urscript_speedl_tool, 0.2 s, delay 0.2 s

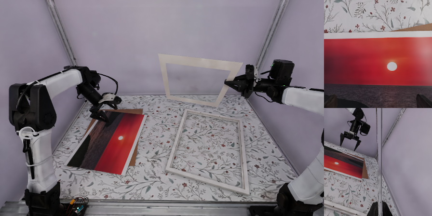R 272 335 574, -95 4 29, 24 -49 84, 3. L -260 507 575, 50 87 -4, -17 5 -98, 89. Camera 650, -1 63 77, 100 2 0

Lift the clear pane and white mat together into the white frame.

speedl(in_tool([0.000, 0.000, 0.000, -0.01, 0.01, 1.82]), a=5) # right
rq_move(255) # right
speedl(in_tool([0.000, 0.000, 0.000, 0.00, 0.00, 0.00]), a=5) # left
rq_move(0) # left
